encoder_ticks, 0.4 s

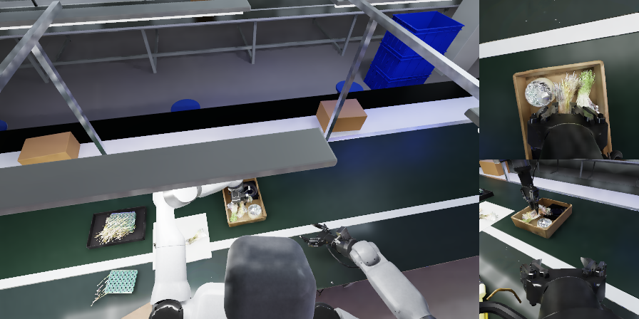R joints -151 13 95 117 59 -13 -27, 407 -295 141, 55 54 -64, 70 -71 1, 87. L joints 132 82 -69 -69 -11 -35 36, 567 17 68, 2 -16 -99, -10 98 -16, 22. Camera -71 15 1257, 63 2 -78, 4 -100 1
334,2195,3134,3377,2720,1898,1741,87,3551,2982,1266,1258,1918,1651,2455,22

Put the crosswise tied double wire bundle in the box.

334,2195,3134,3377,2720,1898,1741,87,3619,2971,1232,1281,1964,1671,2452,0
